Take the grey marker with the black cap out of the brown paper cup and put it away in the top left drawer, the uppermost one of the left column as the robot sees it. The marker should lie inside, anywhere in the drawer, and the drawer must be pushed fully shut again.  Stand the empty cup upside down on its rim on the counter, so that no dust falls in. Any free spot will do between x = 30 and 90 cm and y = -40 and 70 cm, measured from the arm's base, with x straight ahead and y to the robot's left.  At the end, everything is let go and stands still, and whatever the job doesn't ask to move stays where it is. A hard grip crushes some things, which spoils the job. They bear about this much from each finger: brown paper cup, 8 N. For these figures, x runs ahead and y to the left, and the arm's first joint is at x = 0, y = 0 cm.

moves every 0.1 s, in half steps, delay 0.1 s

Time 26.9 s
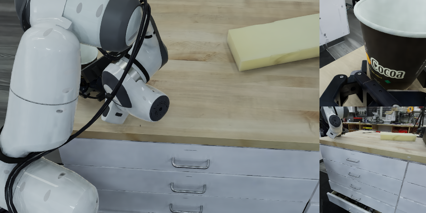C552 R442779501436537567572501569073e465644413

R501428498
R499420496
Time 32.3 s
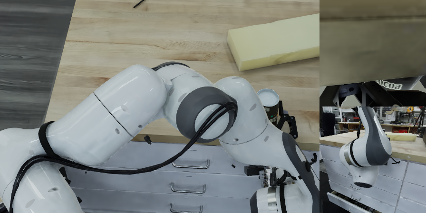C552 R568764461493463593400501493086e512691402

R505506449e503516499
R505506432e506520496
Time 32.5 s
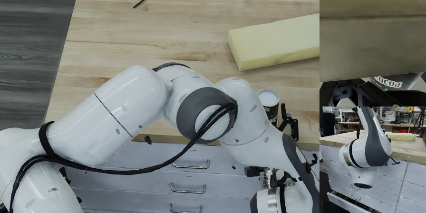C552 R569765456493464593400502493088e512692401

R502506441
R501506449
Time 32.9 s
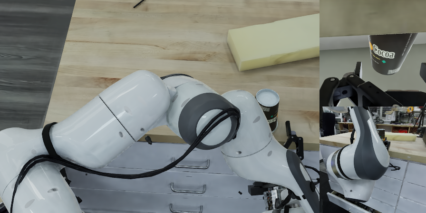C552 R570766445493464593400501493088e514695399

R497500490e497510508
R494500511e492504516
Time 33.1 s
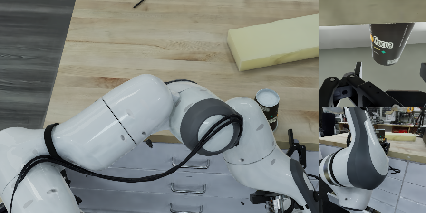C552 R570766441493463593400501493088e515696397

R495502507
hold
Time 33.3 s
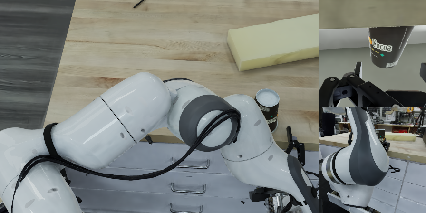C552 R569766443492464593400502492088e514697399

R502498494
hold
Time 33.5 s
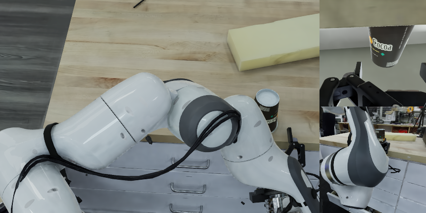C552 R570766442493463593400502493088e514697399

R498500506
hold
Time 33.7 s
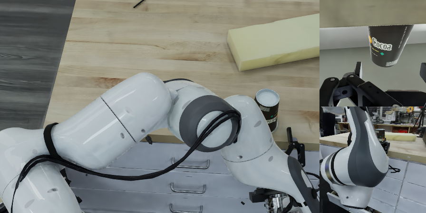C552 R570766442493463593400502493088e514697399

hold
hold
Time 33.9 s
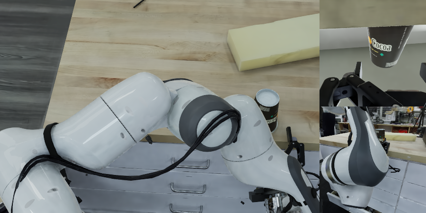C552 R570766442492463593400502492088e514697399

hold
hold
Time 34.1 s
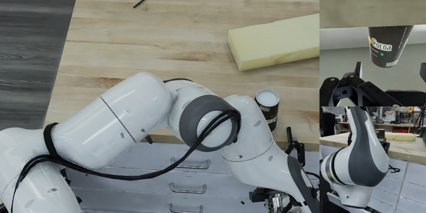C552 R570766442493463593400502493088e514697399

hold
hold
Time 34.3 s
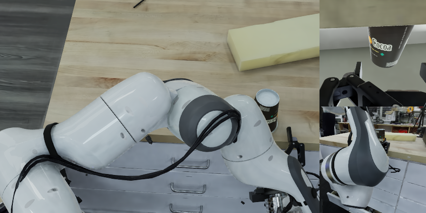C552 R570766442493463593400502493088e514697399

hold
hold
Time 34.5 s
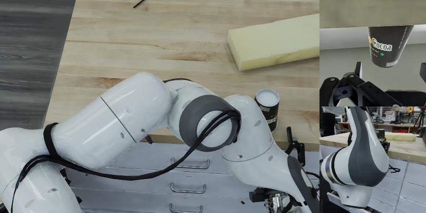C552 R570766442493463593400502493088e514697399

hold
hold
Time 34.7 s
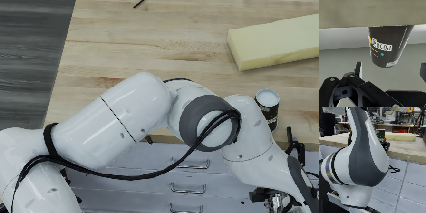C552 R570766442493463593400502493088e514697399

hold
hold
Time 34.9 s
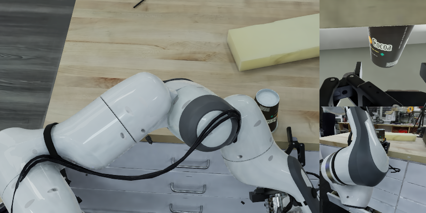C552 R570766442493463593400502493088e514697399

done
